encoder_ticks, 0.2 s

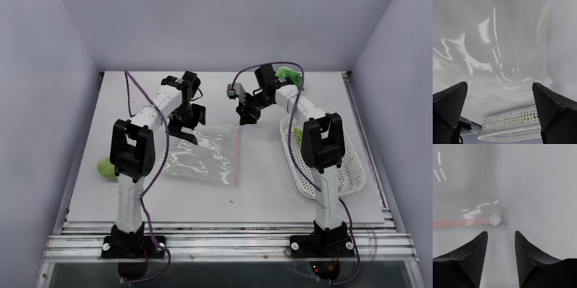R joints 18 131 112 -48 -37 -57, 462 -61 83, 9 68 -73, 99 -11 1, 35. L joints -22 123 108 -72 2 -94, 389 105 101, 5 -6 -100, 95 -30 6, 83. Camera -165 38 972, 50 0 -87, 0 -100 0
2258,3543,3323,1501,1623,1400,35,1800,3449,3281,1233,2071,978,83

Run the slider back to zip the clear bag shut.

2258,3544,3319,1493,1598,1389,34,1799,3485,3264,1260,2056,971,84
